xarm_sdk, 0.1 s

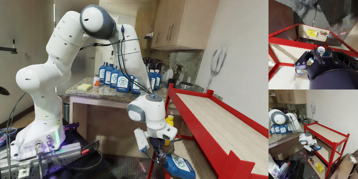R 342 -457 -156, 22 -18 -96, 64 77 0, 53. Camera -196 -661 342, 75 61 -27, 66 -74 15
arm.set_servo_cartesian([342.1, -456.9, -156.4, 179.9, 16.4, 140.4])
arm.set_gripper_position(522)

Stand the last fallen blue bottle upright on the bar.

arm.set_servo_cartesian([344.2, -460.1, -160.2, 180.1, 16.7, 140.3])
arm.set_gripper_position(122)
